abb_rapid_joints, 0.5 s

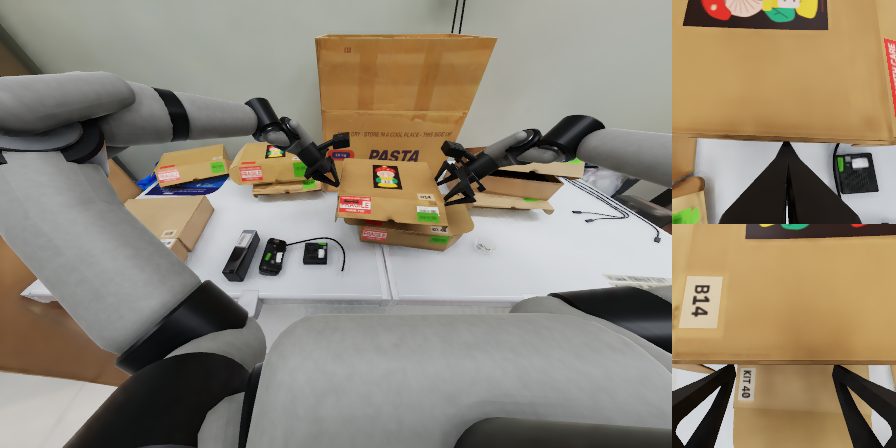R joints 35 119 58 -112 66 14 -70, 498 -232 164, 6 61 -79, 99 -12 -2, 89. L joints 41 152 69 -102 86 9 -60, 532 60 174, -5 -62 -79, -100 8 0, 0. Torso joints 638. Base. Camera 63 60 488, 70 0 -72, 0 -100 0
T_ROB_R: MoveAbsJ [35.1,119.0,57.6,-112.2,66.0,14.0,-69.6], vmax, fine, tool0;
T_ROB_R: g_MoveTo 89.2;
T_ROB_L: MoveAbsJ [41.4,151.8,69.0,-102.5,86.3,9.4,-59.9], vmax, fine, tool0;
T_ROB_L: g_MoveTo 0.0;
Set_torso [638.2];
Set_base [0.0,0.0,0.0];

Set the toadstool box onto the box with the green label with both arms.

T_ROB_R: MoveAbsJ [34.6,110.8,55.6,-109.6,58.7,14.2,-74.5], vmax, fine, tool0;
T_ROB_R: g_MoveTo 89.8;
T_ROB_L: MoveAbsJ [43.9,164.6,72.0,-94.0,90.5,7.8,-59.0], vmax, fine, tool0;
